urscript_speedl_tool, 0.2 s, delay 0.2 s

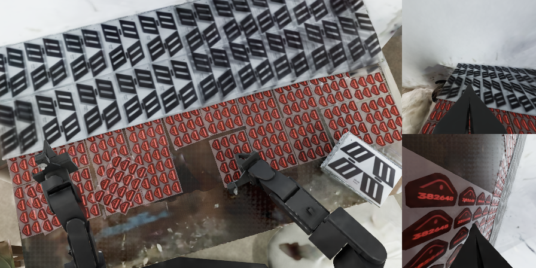R 120 1361 321, -49 63 60, -41 -78 48, 0. L -405 1114 293, -42 18 89, 91 0 42, 0. Camera 1373, 0 96 28, 100 0 0

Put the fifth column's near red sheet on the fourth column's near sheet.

speedl(in_tool([0.077, -0.077, -0.096, 0.03, 0.00, 0.00]), a=5) # right
rq_move(255) # right
speedl(in_tool([0.000, 0.000, 0.000, 0.00, 0.00, 0.00]), a=5) # left
rq_move(255) # left
